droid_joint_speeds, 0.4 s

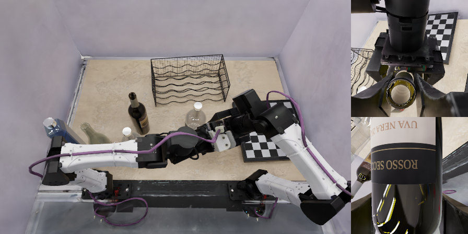R joints 33 60 71 -74 -7 103, 163 -126 251, 28 37 -89, -87 -30 -40, 73. L joints -83 80 72 -4 -21 19, 126 -125 329, 47 -86 -21, -85 -37 -38, 28. Camera -161 16 949, 48 0 -88, 0 -100 0

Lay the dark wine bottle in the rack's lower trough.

[0.08, -0.17, 0.12, 0.09, 0.60, -0.20, 0.63, -0.03, 0.17, -0.39, 1.07, 0.10, 0.60, 1.00]
